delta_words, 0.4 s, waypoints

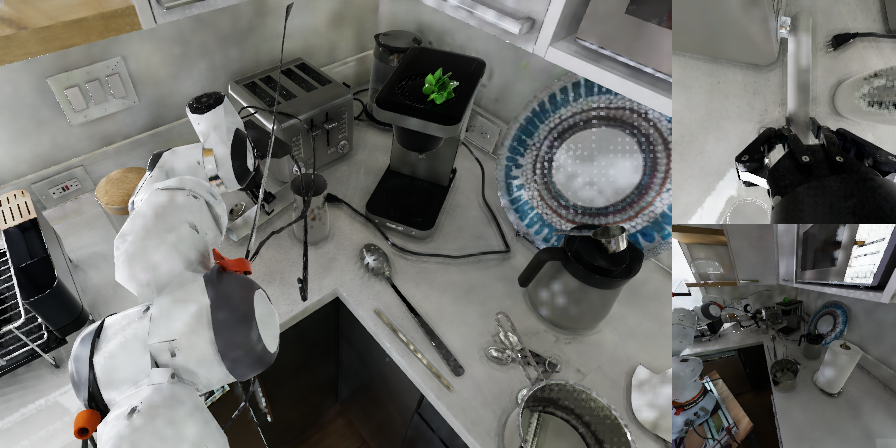R -176 757 728, 16 97 18, 73 1 -69, 40. Camera 802, 0 75 66, 100 0 0

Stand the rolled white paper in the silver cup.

R right 33 up 186 near 20 tipnear 1 cw 16 tipleft 23 open 1
